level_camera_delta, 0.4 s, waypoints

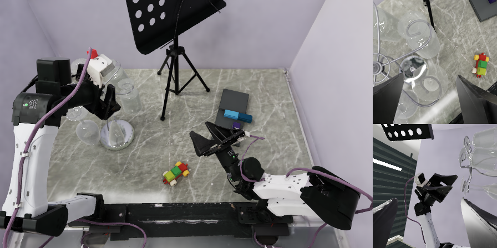R 63 662 384, -49 -38 79, -45 88 14, 90. L -219 587 443, 51 57 65, 77 4 -63, 77. Camera 966, 2 85 52, 100 -2 0

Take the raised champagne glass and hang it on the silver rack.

R500500500500500500501 L510455449496500501513
